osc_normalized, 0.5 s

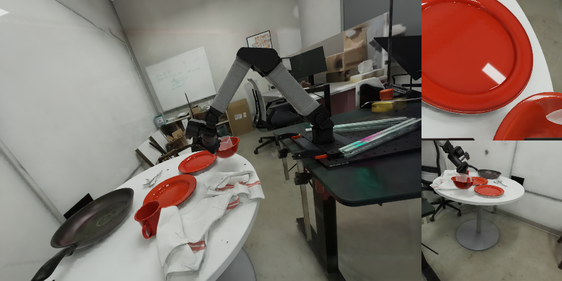R 438 -107 98, 35 -69 -63, -64 -67 38, 5. Camera 280 567 391, 22 -93 -30, -94 -12 -30

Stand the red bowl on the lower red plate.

[-0.010, 0.005, -0.021, 0.006, 0.008, -0.010, 1.00]
